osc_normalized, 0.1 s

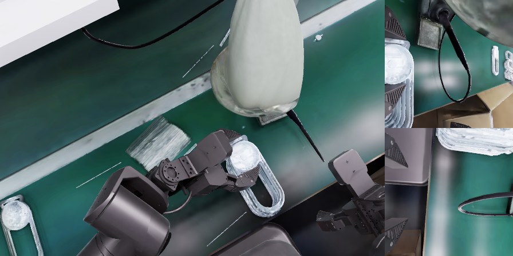R 103 -320 50, 20 -1 -98, 8 -100 2, 82. L 288 -194 97, 3 -74 -67, -100 0 -5, 71. Camera 146 11 1051, 25 -14 -96, -49 -87 0

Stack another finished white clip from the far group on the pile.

[0.000, 0.000, 0.000, 0.000, 0.000, 0.000, -0.51, -0.003, 0.000, -0.006, 0.000, 0.000, 0.000, -0.12]
